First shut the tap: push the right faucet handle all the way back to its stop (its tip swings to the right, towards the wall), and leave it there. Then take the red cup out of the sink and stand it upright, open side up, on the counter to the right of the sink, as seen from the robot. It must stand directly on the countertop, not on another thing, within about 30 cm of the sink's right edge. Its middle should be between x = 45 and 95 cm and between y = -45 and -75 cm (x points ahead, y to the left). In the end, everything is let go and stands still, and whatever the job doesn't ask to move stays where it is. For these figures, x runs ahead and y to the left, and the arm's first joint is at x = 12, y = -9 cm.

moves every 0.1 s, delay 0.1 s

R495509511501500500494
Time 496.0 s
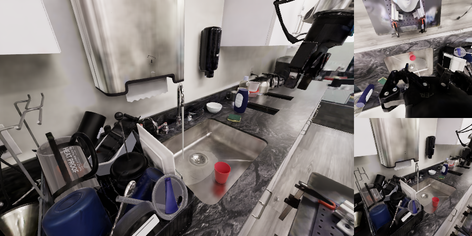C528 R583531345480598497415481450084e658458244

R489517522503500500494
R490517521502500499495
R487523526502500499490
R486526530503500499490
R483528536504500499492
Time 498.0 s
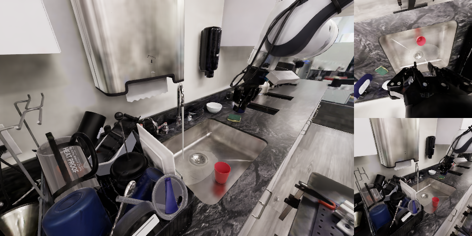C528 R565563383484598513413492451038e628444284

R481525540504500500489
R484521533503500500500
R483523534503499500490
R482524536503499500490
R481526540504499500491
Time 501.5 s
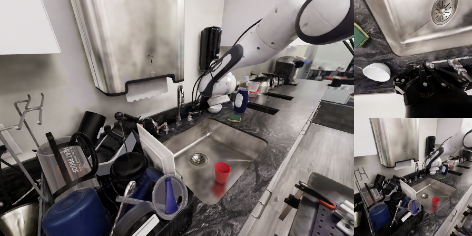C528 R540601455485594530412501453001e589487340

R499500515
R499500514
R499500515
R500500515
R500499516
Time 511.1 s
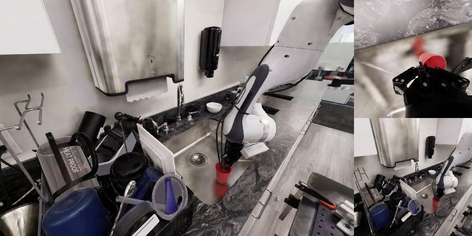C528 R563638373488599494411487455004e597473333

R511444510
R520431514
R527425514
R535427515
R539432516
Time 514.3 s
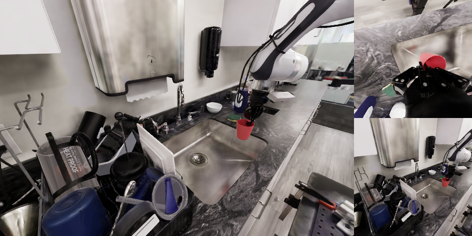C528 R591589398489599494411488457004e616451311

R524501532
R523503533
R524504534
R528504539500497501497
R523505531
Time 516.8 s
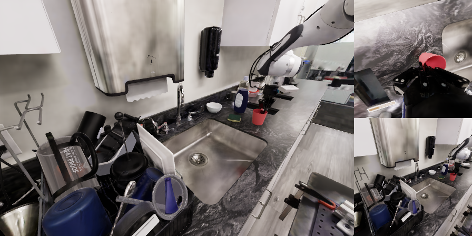C528 R634597442492599492410489457004e624475342

R496518510503498504497
R496516510503498504497
R496515509503498504497
R496513509503498504530
R496512509503498504530
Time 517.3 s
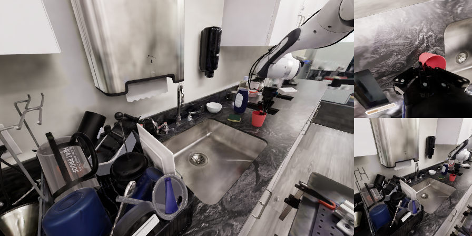C528 R634600443492599492410489457004e624477344

R496511509502498504529
R496511508502498504520
R496511508502498504512
R497511507502499504500
R498508505502499503500
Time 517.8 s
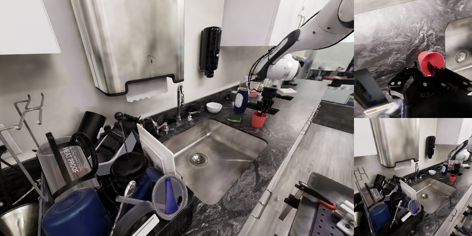C528 R633601444490599493411488456034e624478345

R499504503
hold
R499498500
R499497500
R499498499
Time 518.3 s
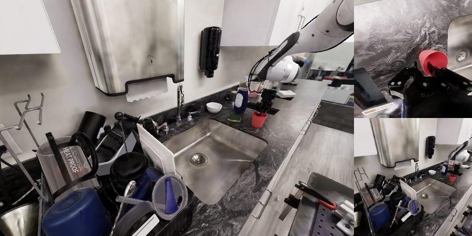C528 R633603445488599494412487455034e625480346

R500498498
R501489498499500499507
R502479499499500499507
R504467499499500499513
R505459497498500499507
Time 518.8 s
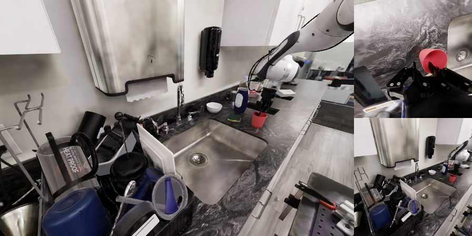C528 R633601447488599495412487455042e625479345

R508452495498501499520
R509450494498501499514
R511444494498501498534
R512440494497501498525
R510455493497501497522
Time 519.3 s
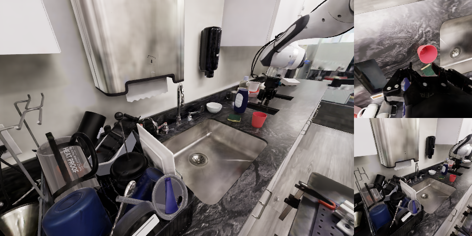C528 R634585448486599497412486454065e626474341

R508473492497501497517
R506490491497502497509
R505499491496502497500
R506501491496502497500
R506501492497502497500
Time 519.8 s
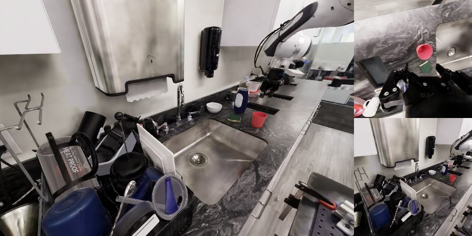C528 R635575448486599496413486454084e627470338

R505500494498502497500
R503500496
R501500497
R500499498
hold
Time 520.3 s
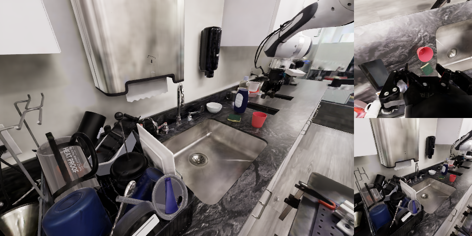C528 R637576447489599494411487456084e627470338

hold
hold
hold
hold
hold
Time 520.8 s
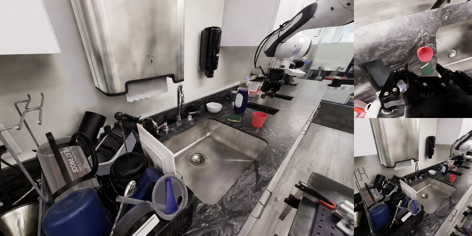C528 R636576447489599494411488456084e626470338

hold
hold
hold
hold
hold
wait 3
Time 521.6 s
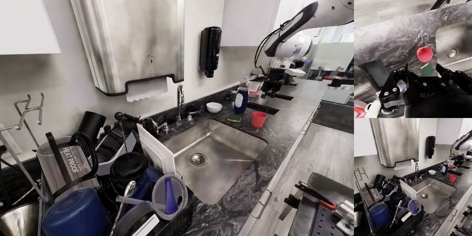C528 R636575446489599494411487456084e626470338

hold
hold
hold
hold
hold
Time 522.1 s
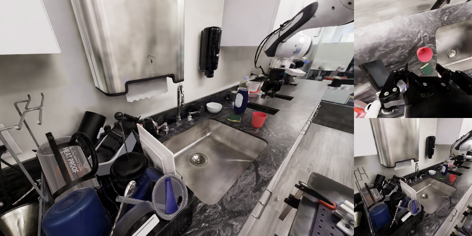C528 R636575446489599494411487456084e626470338

done
